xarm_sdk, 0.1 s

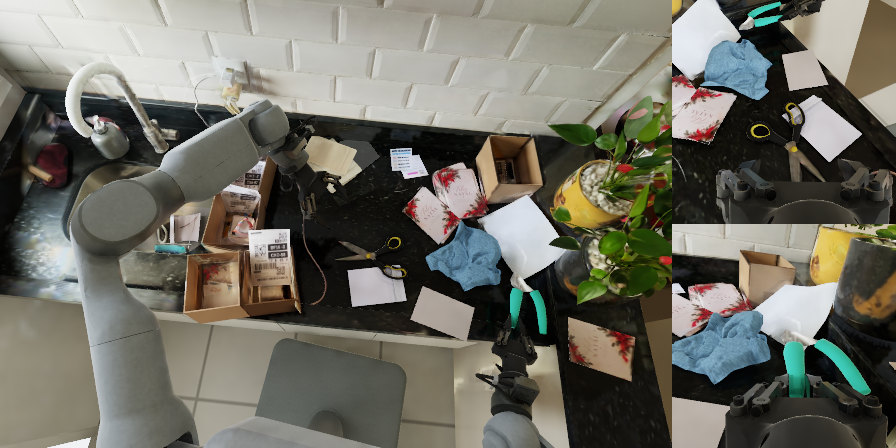R 410 -398 258, 88 -16 -45, -11 -98 14, 20. L 549 81 347, -23 -63 -74, -94 34 0, 88. Camera 173 0 1198, 38 9 -92, 22 -97 0
right.set_servo_cartesian([410.2, -397.6, 257.6, 162.3, -61.7, 9.5])
right.set_gripper_position(188)
left.set_servo_cartesian([548.8, 80.5, 346.8, 179.9, -42.1, -109.9])
left.set_gripper_position(841)

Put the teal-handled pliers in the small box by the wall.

right.set_servo_cartesian([413.1, -397.4, 261.6, 162.2, -62.3, 9.6])
right.set_gripper_position(0)
left.set_servo_cartesian([548.8, 80.6, 346.8, 179.9, -42.1, -110.0])
left.set_gripper_position(850)
